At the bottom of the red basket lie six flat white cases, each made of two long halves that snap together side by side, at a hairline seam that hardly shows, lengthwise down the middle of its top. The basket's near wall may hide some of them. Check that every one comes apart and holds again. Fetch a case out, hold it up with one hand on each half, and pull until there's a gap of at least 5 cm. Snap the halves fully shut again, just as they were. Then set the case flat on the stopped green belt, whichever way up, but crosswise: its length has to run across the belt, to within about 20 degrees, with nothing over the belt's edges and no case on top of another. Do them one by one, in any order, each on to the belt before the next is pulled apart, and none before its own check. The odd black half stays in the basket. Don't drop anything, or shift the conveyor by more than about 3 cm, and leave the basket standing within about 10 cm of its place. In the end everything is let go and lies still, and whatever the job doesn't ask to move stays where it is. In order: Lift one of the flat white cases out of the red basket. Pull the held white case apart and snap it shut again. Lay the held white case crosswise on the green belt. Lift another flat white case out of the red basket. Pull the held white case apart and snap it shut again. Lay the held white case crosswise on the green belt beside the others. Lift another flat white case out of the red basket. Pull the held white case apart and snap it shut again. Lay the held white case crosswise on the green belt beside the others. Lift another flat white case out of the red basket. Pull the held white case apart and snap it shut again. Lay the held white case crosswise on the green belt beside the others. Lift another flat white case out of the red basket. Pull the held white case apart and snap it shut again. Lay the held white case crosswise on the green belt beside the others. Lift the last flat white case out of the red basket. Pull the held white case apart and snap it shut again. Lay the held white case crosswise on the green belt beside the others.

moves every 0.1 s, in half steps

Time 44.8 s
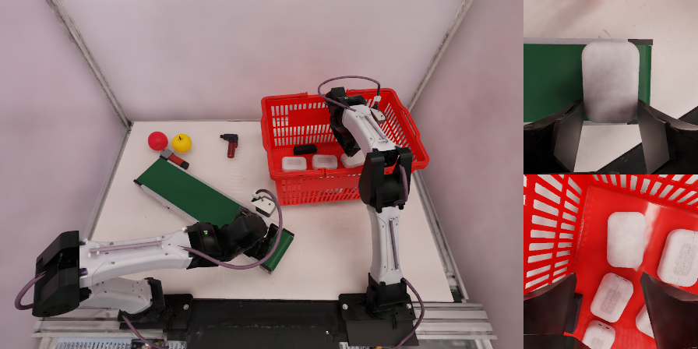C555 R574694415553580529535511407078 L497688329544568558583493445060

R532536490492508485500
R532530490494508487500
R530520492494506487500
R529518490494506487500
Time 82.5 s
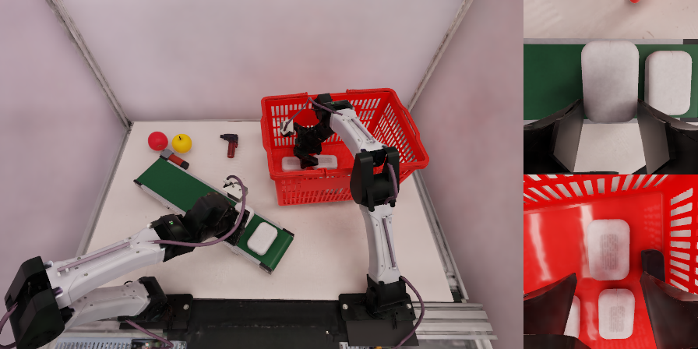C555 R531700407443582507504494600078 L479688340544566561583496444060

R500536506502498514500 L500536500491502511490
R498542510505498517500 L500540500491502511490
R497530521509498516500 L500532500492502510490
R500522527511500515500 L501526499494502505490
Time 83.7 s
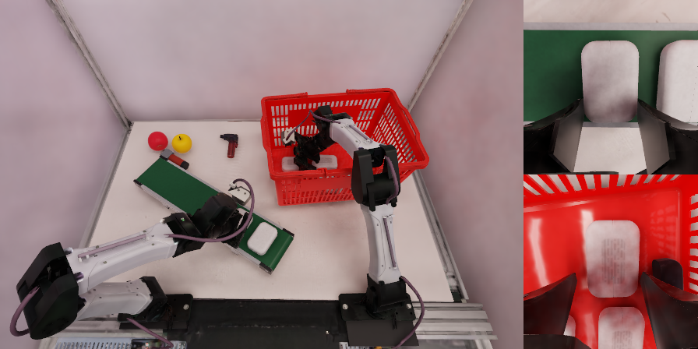C555 R530711406438578506502495600078 L478696340537574556584500445060

R502504511 L507504502
R501506507 L507504502
R497504506 L507504502
R495498507 L507504502
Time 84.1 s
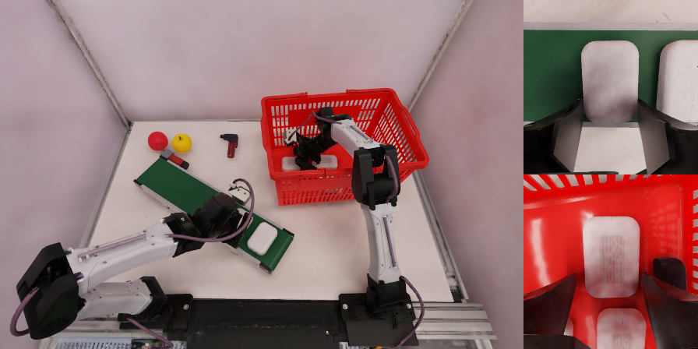C555 R531712406436577505503496600078 L478696340537574556584499445060

R497492508504500502460 L507506502499504501516
R498492507503500500460 L508504500500504500516
R499496501503500500460 L507504502499504501515
R500496500501500499460 L507498499
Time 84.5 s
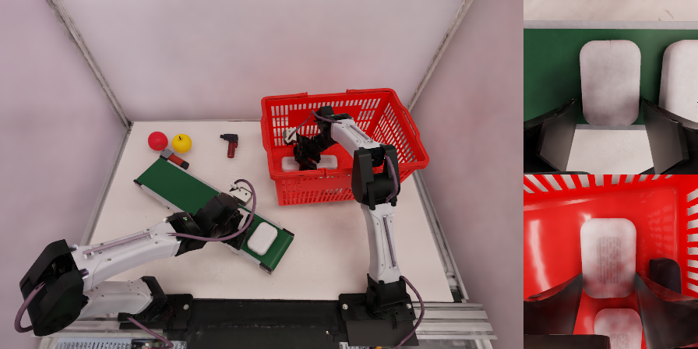C555 R530712407436577506503494600061 L478698340536575555584500445074

R500496500501500499460 L507492499
R501498499501500499460 L507492499
R501498499 L507492499
R500484500 L504480499
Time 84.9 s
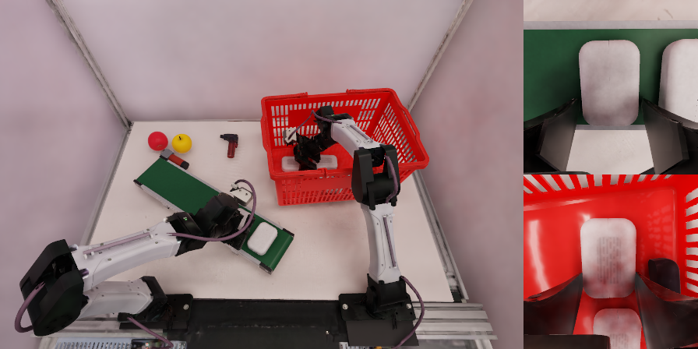C555 R530712407436576506503494600061 L478698340536575555583500445074

R500472500 L504468499
R497446503 L503444500
R497422506 L501424499
R503398497499504499490 L496406498493498493500
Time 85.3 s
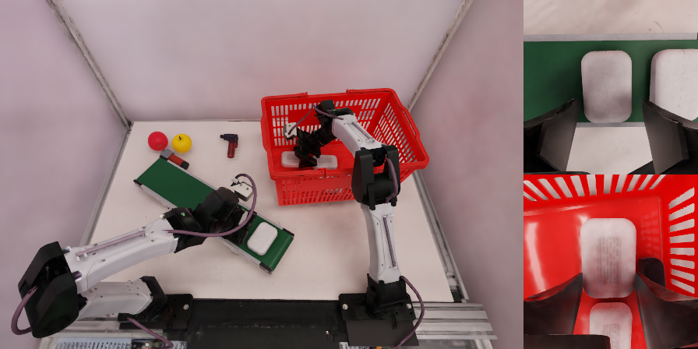C555 R530704410435576509503491600061 L480690341539573556583499444074

R511390482494510500490 L489398497485498489500
R523382457486522502490 L483396496471496483500
R530362441483534505490 L483400493461494478500
R532334437485548508490 L486408488455496474500
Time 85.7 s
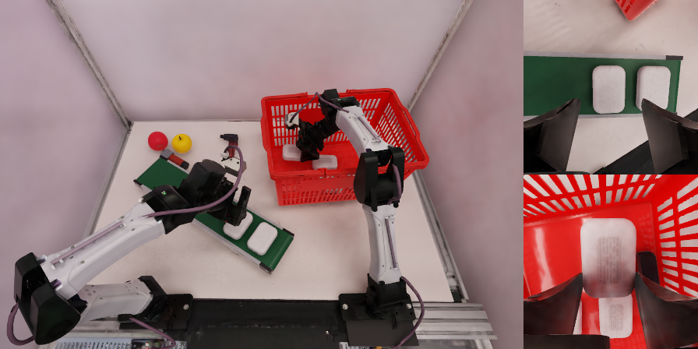C555 R531692407435576510510495599061 L479671346545571554584486447074

R527360449493540507490 L491450475460500482500
R524374443488544508490 L496460471454502482500
R517400441483548508490 L499460469450502478489
R515412433475556509490 L500434479446498470489
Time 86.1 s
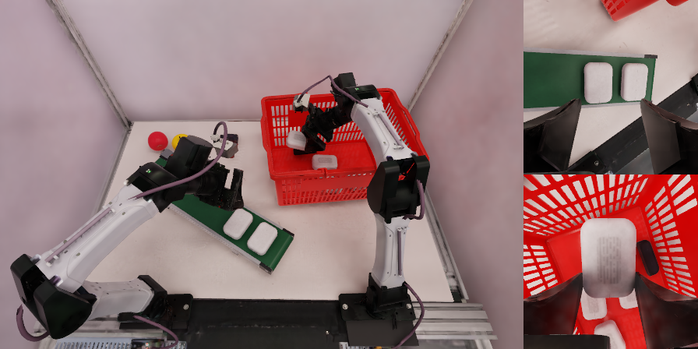C555 R533673401434573520525496597061 L479663346552573544582472450072

R507402430477562510490 L501420486447496465481
R495388429481564512490 L507418478445500463488
R485388430485564513490 L510422472442502463480
R471396429484564515490 L511424471440502463487
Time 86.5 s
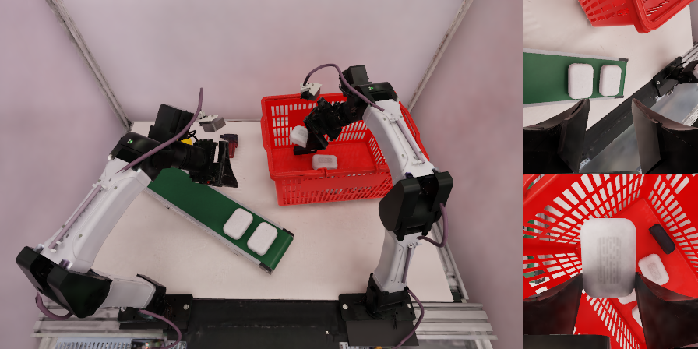C555 R533657389438572531552509585061 L478647351564569533576448461046

R465412429482564516490 L514422468438502461491
R463420431482566516490 L519420467438502461500
R460428429481566517490 L523418466437502460500
R457430428484568518490 L529416466437502460500
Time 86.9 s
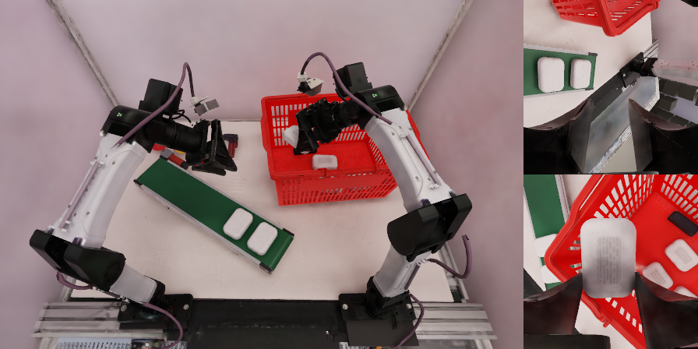C555 R525646377442571539570520568061 L480635353576562520565429475041

R455436433485566519490 L533426468441504464500
R458444438488564519490 L536436468445504469500
R468456456491556517490 L531452469452504476500
R470462457491556517490 L534468469459502481500
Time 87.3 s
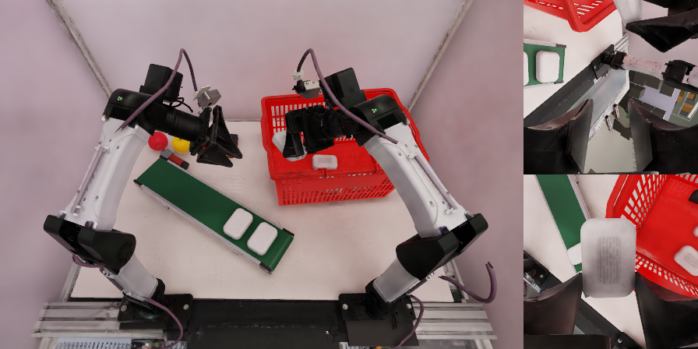C555 R517638365446571546581530550061 L485626353583554510555417488041

R467464457492556518490 L540478472464502484500
R470468457493552517490 L540486475470504487500
R467468452495552518490 L532490479478504490500
R469466450496554520490 L523496484482504492500
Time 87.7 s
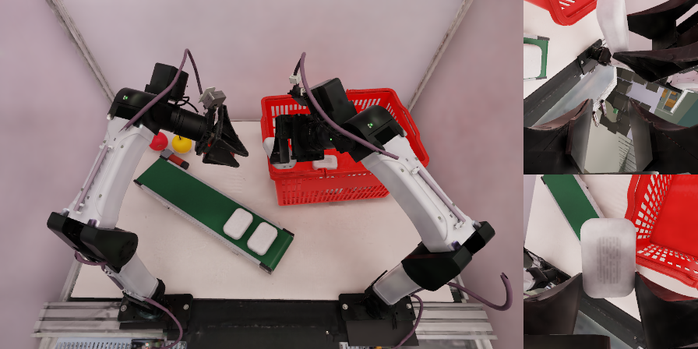C555 R509634355449570550586537534061 L488624351586551506552414495041

R473472455496554517490 L513498488486502494500
R474476459496550517490 L511500488488504495500
R485482471498548515490 L511502485488504495500
R491482481499544514490 L509500483488504495500
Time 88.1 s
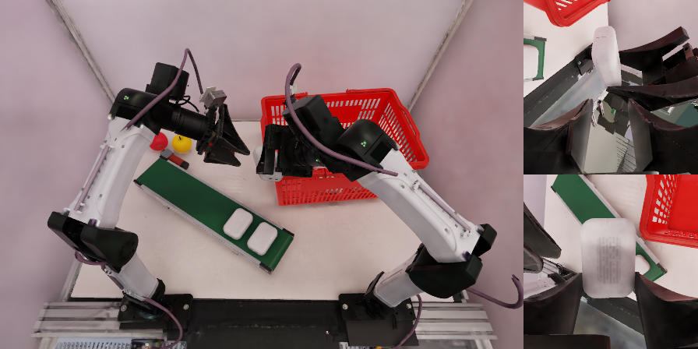C555 R502633346453570554588544520061 L489624351586550505550414497041

R498482486501540513490 L508502485489504497500
R503482494504534510490 L505500488493504498500
R506482497505530509490 L502498493
R507482499507528507490 L499500496
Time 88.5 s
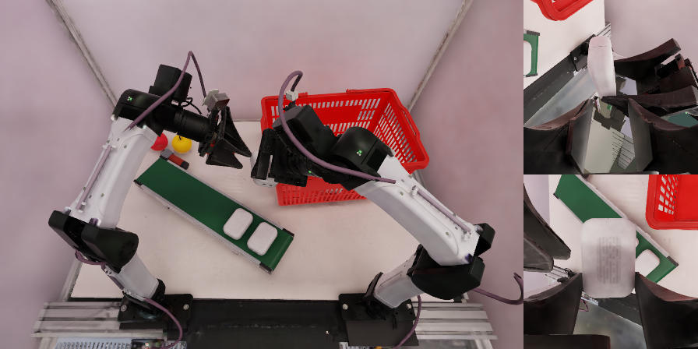C555 R500633343456570557588546510060 L490624350587549502549413499041

R506480497507526507490
R504480496507524507490
R504480499507522507490
R504478502508522509490
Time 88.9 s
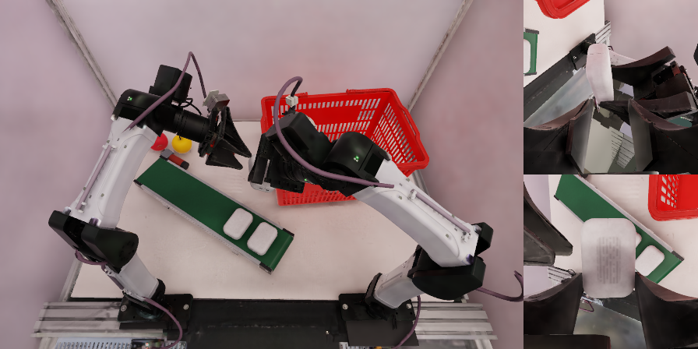C555 R499633340458570558588547506060 L490624350587549501549413500041

R508478506510520508490
R509478510508518506490
R512478513510516505490
R512478513510514505490
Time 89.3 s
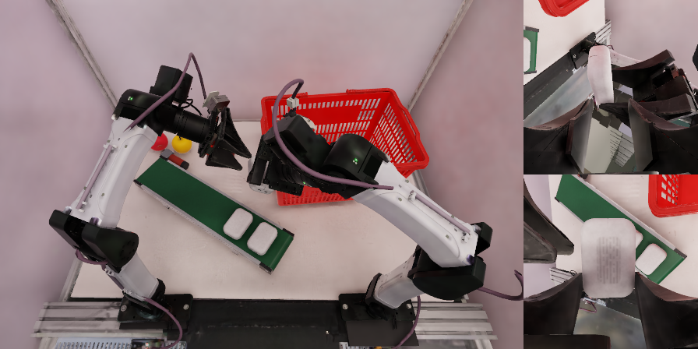C555 R498633339459570559588548503060 L490624349587549501549413501041

R512478513510512505490
R511476515510512505490
R511478512510510505490
R508478509510508505490
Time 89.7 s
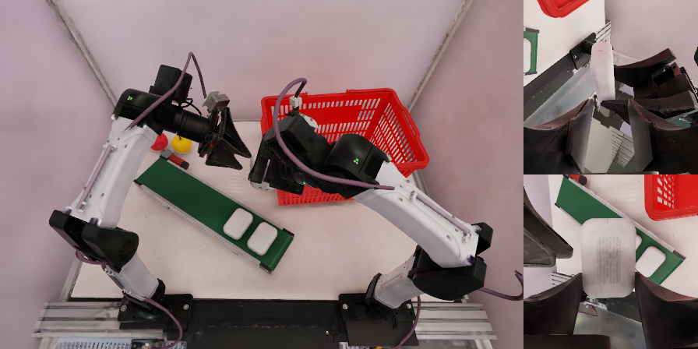C555 R499632340461569561587548501060 L490624349587549501549413500041

R505482506507506505490
R500488503506502503490
R496494504
R493500504
